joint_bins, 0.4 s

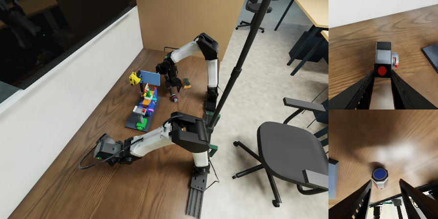R joints 0 106 69 -66 -12 51, 269 -214 50, -24 19 -95, -78 -63 7, 57. L joints 18 105 65 -12 25 28, 455 326 96, 66 -23 -71, -32 -95 0, 33. Camera 117 508 782, 19 -59 -79, -95 -31 0

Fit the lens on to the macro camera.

119 147 144 110 115 113 154 128 128 128 128 128 128 50
